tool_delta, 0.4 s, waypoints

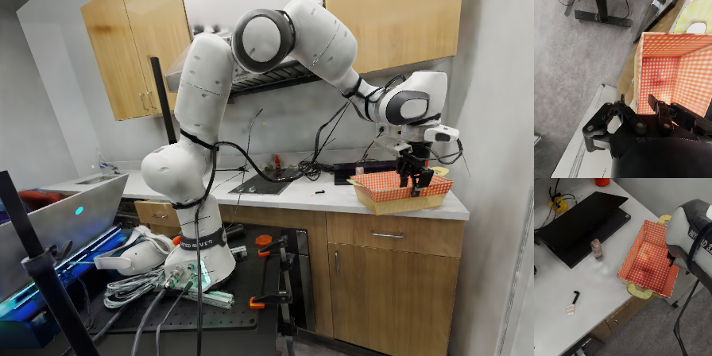R 425 287 662, -2 99 14, -1 -14 99, 56. Camera 573, -4 27 96, 99 13 0

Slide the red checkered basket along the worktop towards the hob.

R491503508499498500499
